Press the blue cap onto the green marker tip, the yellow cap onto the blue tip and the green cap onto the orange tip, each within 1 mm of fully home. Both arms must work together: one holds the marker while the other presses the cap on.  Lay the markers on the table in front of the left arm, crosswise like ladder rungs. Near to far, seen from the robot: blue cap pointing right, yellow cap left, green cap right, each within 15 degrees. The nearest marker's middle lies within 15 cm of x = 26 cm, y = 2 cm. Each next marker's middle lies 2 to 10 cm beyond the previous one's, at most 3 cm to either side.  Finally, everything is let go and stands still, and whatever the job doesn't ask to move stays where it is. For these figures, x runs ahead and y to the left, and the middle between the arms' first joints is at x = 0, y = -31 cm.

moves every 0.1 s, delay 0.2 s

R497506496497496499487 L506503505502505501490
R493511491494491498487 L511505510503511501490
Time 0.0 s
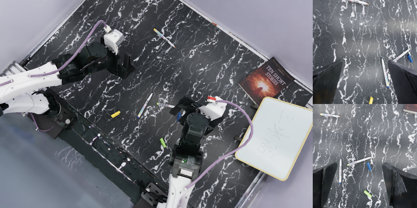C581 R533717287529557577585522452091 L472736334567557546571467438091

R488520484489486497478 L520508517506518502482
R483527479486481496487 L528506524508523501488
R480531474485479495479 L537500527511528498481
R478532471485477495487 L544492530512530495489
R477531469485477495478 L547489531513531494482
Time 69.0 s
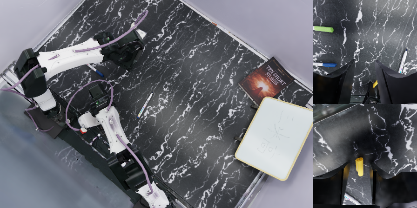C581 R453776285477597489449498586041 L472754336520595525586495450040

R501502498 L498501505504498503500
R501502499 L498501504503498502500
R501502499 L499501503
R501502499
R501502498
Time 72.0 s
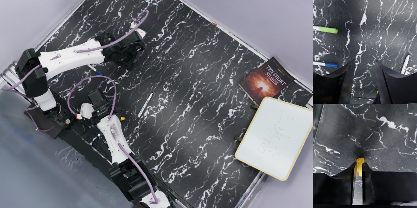C581 R457772281483598507514496599012 L471754337517594529588499452040

R507469508510532507490
R507470509511533507490
R508470509511533508490
R509470509511533509490
R509470510511533510490
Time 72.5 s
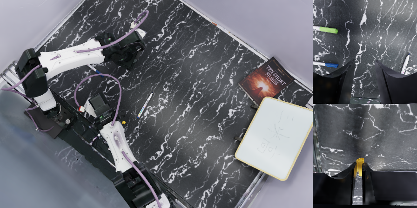C581 R459768279484597517546492589012 L471754337517594529588499452040

R510470512511533510490
R511470513511533511490
R511471512512532511490
R511471511512532511490
R511471511512532512490
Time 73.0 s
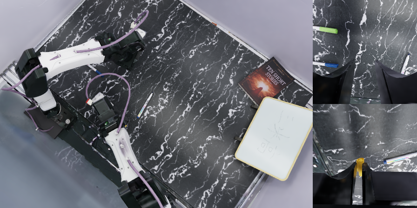C581 R462765278485595527573492568012 L471754337517594529588499452040

R510471512512532513490
R511471513513532513490
R512471513513532513490
R511471513513532514490
R512471513513532514490
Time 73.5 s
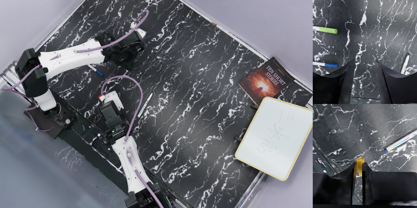C581 R466762277487592537592497540012 L471754337517594529588499452040

R512472513513531515490
R512472513514531515490
R512472513514531516490
R513472513514531516490 L504501491
R513471514514530516490 L508501481
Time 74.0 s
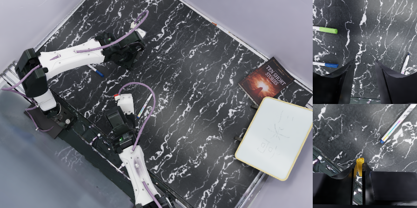C581 R470759276490588547599507509012 L471754337517594529588499452040

R513472514514529516490 L513503469
R512473514514528516490 L515504462
R510475514513523513490 L510504470501497501500
R511475514513522513490 L509506471501496502500
R511474514513522513490 L508506471501495502500
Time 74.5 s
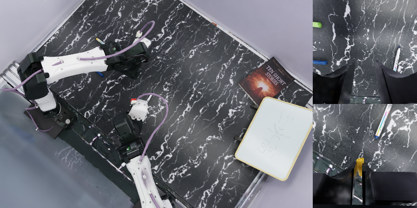C581 R473756275492583556595522480012 L477754327520594528586497448040

R512475513513521512490 L508506473501495503500
R512474513513521513490 L510505469501495502500
R512474513514521513490 L512503468502495502500
R512475513513520513490 L512499473502495501500
R513475513513521514490 L513500472502495500500
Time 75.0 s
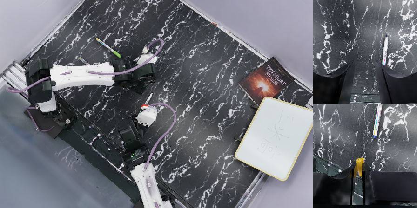C581 R476754274495579561586535463012 L482758313518595527585498448040

R513474513514522514490 L512501475502495500500
R512475513513520513490 L508501482503494501500
R513474512514521514490 L507503486503495501500
R514473512514522515490 L505504491503495501500
R514475512513519513490 L503502497503495501500
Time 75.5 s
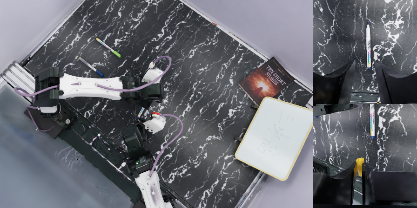C581 R478753273497574567573548450012 L487761300518595526586498448040

R514474512513520514490 L502500501503496500500
R515474512514522516490 L501496504503497500500
R516475510515523518490 L501494506503497499500
R517474509515523518490 L500494506503497500500
R515473511515520515490 L500494506503498500500
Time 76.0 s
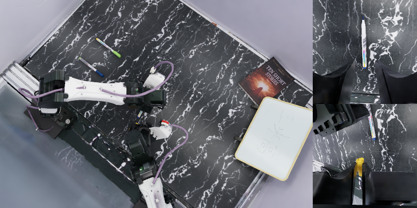C581 R481751273500570572554561442012 L488763297517595527587499450040

R514473512515521516490 L500494506503498500500
R514474512515522517490 L500495505
R513476511513518514490 L499496504
R512476511513517514490 L498497502
R511476511514516513490 L498499501
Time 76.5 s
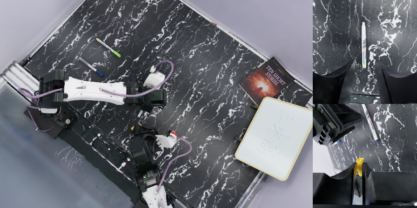C581 R484749272504564577530573438012 L489762298517594529587499451040

R511478510512513510490
R509478510511510507490
R507477511509507504490
R507478510509506503490
R507480509508505502490
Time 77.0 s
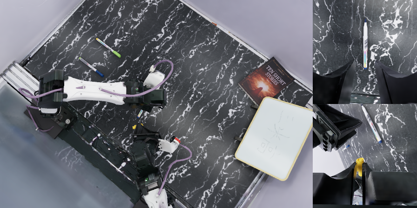C581 R486748272506560579516578439012 L488761298516594530588500452040

R507480509508505502490
R506482508507504501490
R504487506505503501490
R502492504503502500490
R501495503
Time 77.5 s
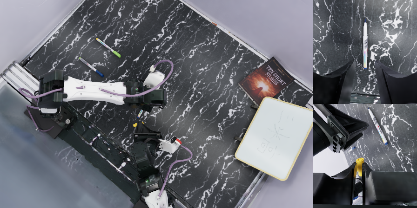C581 R487745274508556582512581443012 L488761298516594530588500452040

R500496502
R499496502
R499497501
R498497501
R499497501
hold
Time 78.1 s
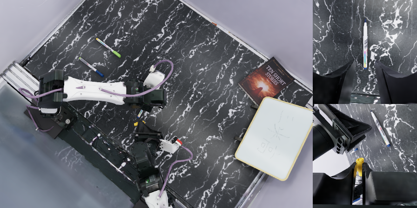C581 R488744275509555583511582445012 L488761298516594530588500452040

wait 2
R499502499
R500502499
R500502499
R500502499
R500502499
R500502499
R499502499
R500502499 L501512502
R500502499 L502521504
R500502499 L501524504
R499502499 L498528503
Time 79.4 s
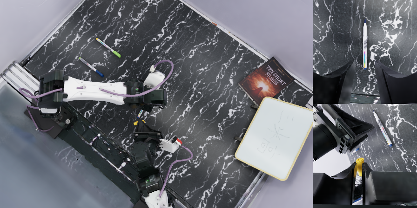C581 R488743275509554584511583445012 L489762298517594530588500452040

R499502499 L496526503
R500502499 L497523503
L496520503
L496516504500501501500
L495515504
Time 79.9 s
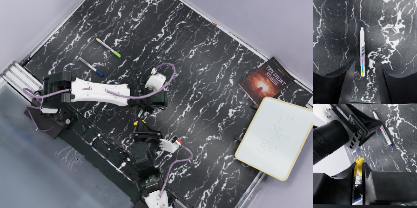C581 R488743275509554584511583445012 L490769298517594530588499452040

L494515503
L493517503
L493515503
L493514504
L493512504
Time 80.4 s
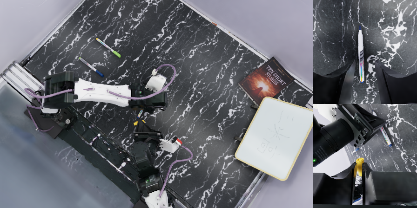C581 R488743275509554584511583445012 L491772298518594530587499451040

L492511504
L492510503
L491509503
L491509503
L491508503
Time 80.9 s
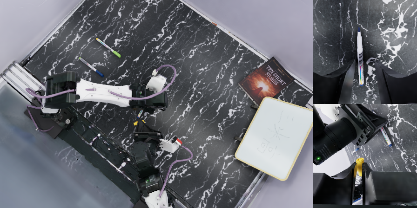C581 R488743275509554584511583445012 L491774298519594530587498451040

L491508503
L492506503
L496503502
L497503502
L497503502
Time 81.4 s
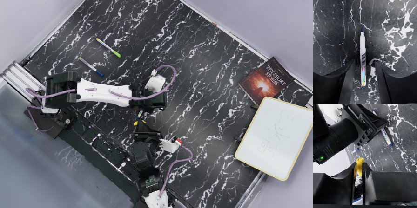C581 R487743275509554584511583445012 L490775299517594530587499451040

L497503502500500501460
L497503502500500501460
L497503501500500500474
L497500500500500501492
L497500500500500501492
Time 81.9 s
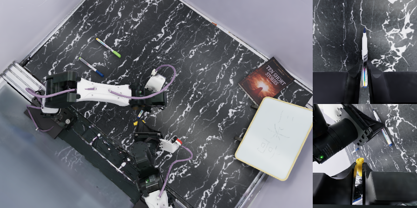C581 R487743275509554584511583445012 L490775299517594529587499451009

L497500500500500501492
R503501504 L496495500499501500492
R507501507 L496490500498503499492
R511501514 L494481499495508497492
R513498519 L492473499492513495492
R513494525502497500490 L489465497489518492492
R512488529504496500490 L493457495487522488492
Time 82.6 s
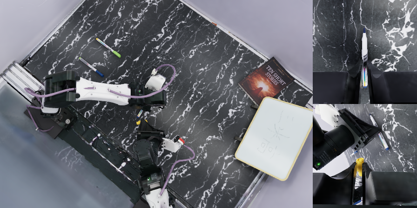C581 R491745276511557581509581442012 L489775299518595527585499448009

R510482533506496500490 L495454493486524485492
R509477536508495499490 L495455491486526484492
R509477537508495499490 L493459490486526485492
R510478537508495499490 L491461489486527485492
R510479537508496499490 L490461488485527485492
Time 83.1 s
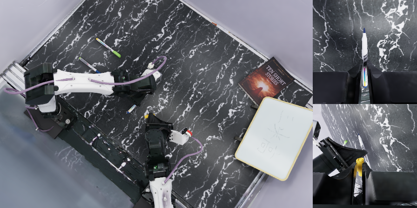C581 R498749283512560579508579439012 L483765301530595507572483432009

R509479538508496499490 L487461487485528485492
R508478539508496499490 L484461486485528485492
R507478538508496499490 L482463485485527487492
R504478531508496498490 L485470485488522490492
R500479527508497498490 L486472485489520491492
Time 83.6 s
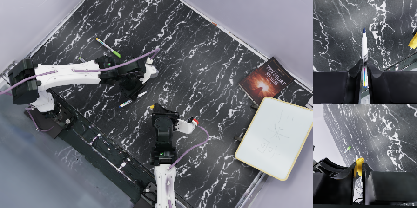C581 R504749293511560579508579439012 L478755301542589483548462421009

R496480524507497498490 L489472485490519491492
R496481525507498498490 L492470487490517490492
R496481522507498498490 L496471490492513490492
R494482518507498498490 L500470491493511490492
R492482515507498498490 L502469492494510490492
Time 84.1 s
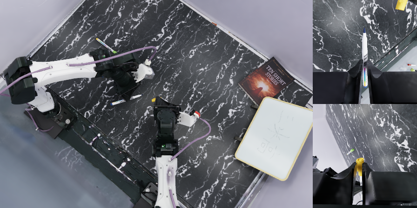C581 R504748299510560580509579440012 L473751299540584465531451418009

R489481515507498498490 L503469493494509491492
R488481514506498498490 L505471494495507492492
R488481514506499499490 L507475494495506493492
R492482513506500499490 L507480494496505494492
R494484512506500499490 L506483494496503495492
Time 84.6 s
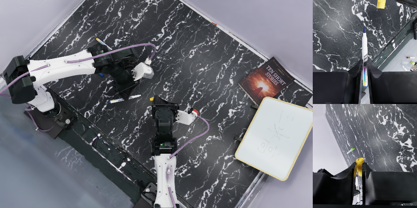C581 R502748300509559580510580440012 L473747299542581458522447418009

R495485511505500499490 L505486495496503496492
R496485511505500499490 L505487495496502497492
R496485511505500499490 L505487495496502497492
R496485511505500499490 L505486495497502497492
R496486510505500500490 L504488495497502497492
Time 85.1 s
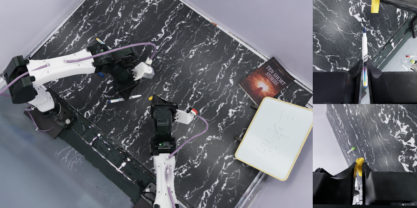C581 R502747300509558581511580441012 L473745299542580457519446418009

R498490507504501500490 L502492496498501498492
R500494504 L500496496
R500498502 L499498498
hold
hold
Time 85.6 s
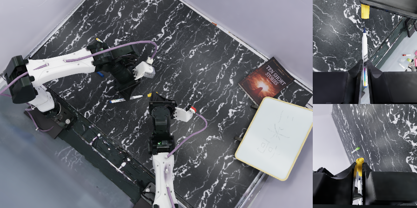C581 R501744303510555583511582444012 L474742298544577454517443420009

hold
R497499500
R494498500
R494498500
R496499499
hold
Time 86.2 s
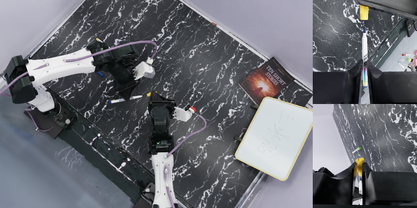C581 R499743303509554583511583445012 L474742298543577454517443420009

R501502498
R501502498
R501502498
R501502498
R501502498
R501502498
R501502498
R500502498
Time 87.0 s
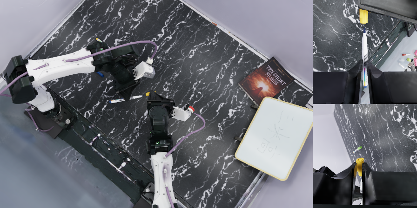C581 R499742304510554584511583445012 L474742298544577454517443420009

hold
hold
hold
R499499499
R497498499500499500490
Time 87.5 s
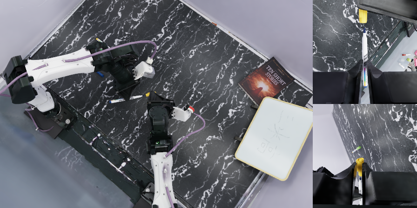C581 R499743303510555583511582444012 L474742298544577454516443420009

R494498498500498500490
R491498498
R491497499
R491496499501497500490
R492496499
R491496498501497500490
R489496498501497501490
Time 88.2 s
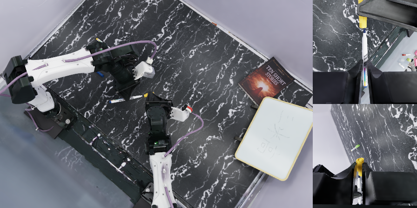C581 R497744303509556583512582444012 L474742298544577454516443420009

R486496497501497501490
R484496497501497501490
R482496496
R481496496501498502490
R500500500500500500490 L503500500
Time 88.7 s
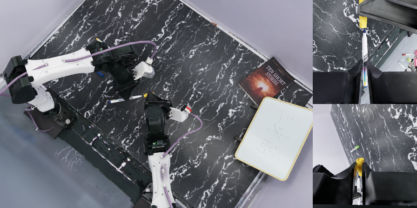C581 R497744303511555583513582444012 L474742298543578454517443420009

R500500500500500500490 L504500500
L504500501
R498499500 L504500501
R497500500 L502500501
R496500500
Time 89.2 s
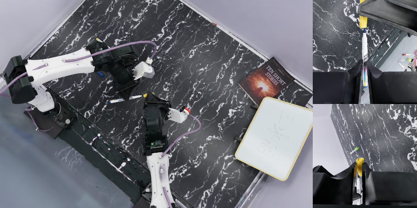C581 R497744302514555582512581443012 L474742298543578454517443420009

R498499500 L497501498
R502499501 L495501497498501502492
R506500502 L495501497498501503492
R506500502 L495501497498501503492
R506497502 L495501496498501503492
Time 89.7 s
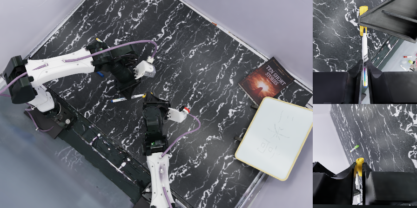C581 R495744302511556582512581443012 L476742299546577456515444419009

R505494502 L496501497
R504494502 L497501498
R504494503
R505494503
R505494503
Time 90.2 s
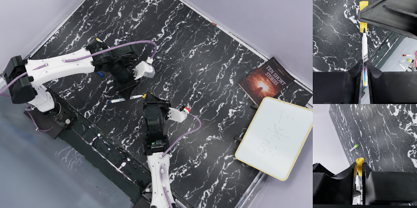C581 R495744302510557582512581442012 L474742298544577455517443419009

R505494503
R505493503
R504494503
R502494502
R501495502
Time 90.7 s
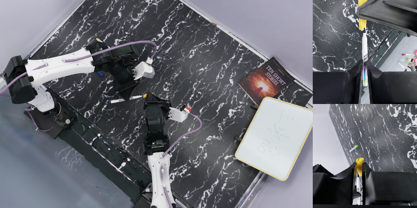C581 R496744302511557582512581442012 L474742297544577454517443420009

R501495502
R501495502
R501496502
R500496502
R500496502
